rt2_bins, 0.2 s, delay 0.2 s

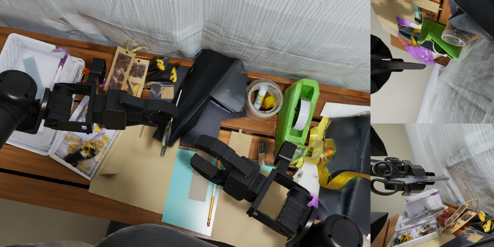R 267 45 232, 27 96 -12, -34 -3 -94, 80. L 325 110 220, 25 -96 -13, 35 -3 94, 15. Camera 159 27 1021, 19 6 -98, 30 -95 0

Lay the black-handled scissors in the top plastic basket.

0 151 110 118 84 112 142 188 132 176 125 177 134 137 255
